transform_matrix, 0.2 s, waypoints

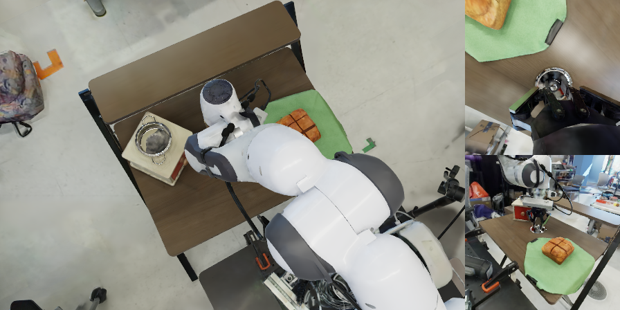R 636 86 21, -3 -2 -100, -61 79 0, 37. Camera 279 238 1197, 25 -13 -96, -45 -89 0
matrix: -0.792 -0.610 -0.029 0.636 -0.610 0.792 -0.019 0.086 0.035 0.003 -0.999 0.021; gripper: 0.037

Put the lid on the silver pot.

matrix: -0.793 -0.609 -0.002 0.642 -0.609 0.793 -0.002 0.088 0.003 -0.001 -1.000 0.018
